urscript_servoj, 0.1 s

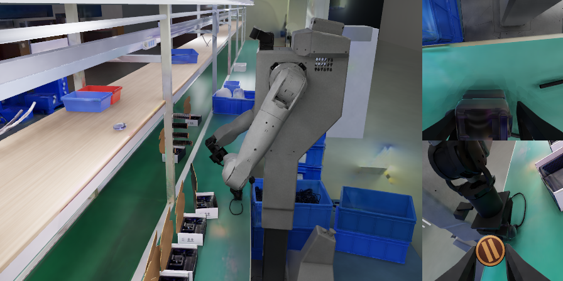R joints -5 -53 40 82 -35 -4 91, 308 -236 158, -46 86 -21, 76 26 -59, 28. L joints 28 18 -91 -91 -52 -13 77, 207 -106 22, -21 1 -98, 4 100 0, 50. Camera 101 1728 1019, 13 -93 -34, -99 -14 0
servoj([-0.0833, -0.9208, 0.7010, 1.4246, -0.6188, -0.0651, 1.5859]) # right
rq_move(175) # right
servoj([0.4940, 0.3153, -1.5825, -1.5815, -0.9099, -0.2278, 1.3373]) # left
rq_move(113) # left

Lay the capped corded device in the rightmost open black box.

servoj([-0.0847, -0.9221, 0.7093, 1.4270, -0.6161, -0.0637, 1.5831]) # right
rq_move(190) # right
servoj([0.4953, 0.3164, -1.5782, -1.5885, -0.9047, -0.2188, 1.3477]) # left
rq_move(228) # left
